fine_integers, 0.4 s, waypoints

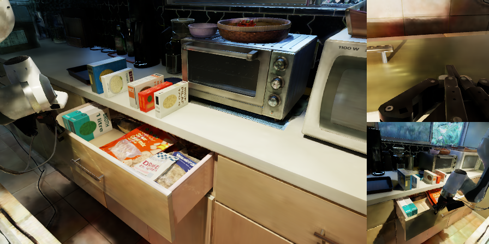R 373 283 168, 21 16 -96, 4 98 17, 1. Camera 31 -589 673, 69 53 -49, 60 -80 -3
37310,28314,16793,898,29238,2455,68

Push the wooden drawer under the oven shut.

44800,28414,16689,1306,28005,3177,96
